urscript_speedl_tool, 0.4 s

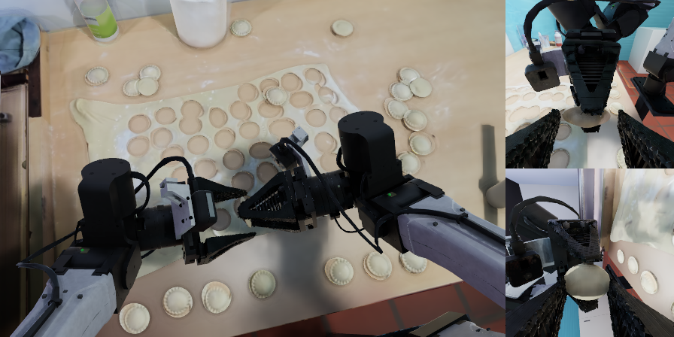R -4 536 151, -96 17 -21, 18 98 1, 45. L -15 539 151, 96 18 20, 21 -1 -98, 63. Camera 696, 0 92 38, 100 0 0

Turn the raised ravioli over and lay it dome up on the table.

speedl(in_tool([0.000, 0.000, 0.000, 0.00, 0.00, 0.00]), a=5) # right
rq_move(142) # right
speedl(in_tool([0.000, 0.000, -0.002, -0.02, -0.01, 0.01]), a=5) # left
rq_move(142) # left
